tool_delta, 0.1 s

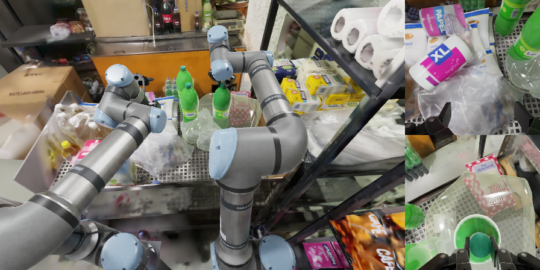R 95 596 843, 15 94 31, 90 0 -44, 31. L -266 617 668, 0 91 42, 100 0 -1, 87. Camera 940, -1 76 65, 100 2 0

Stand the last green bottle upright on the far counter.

R499499505500500500469 L500500500500500500501
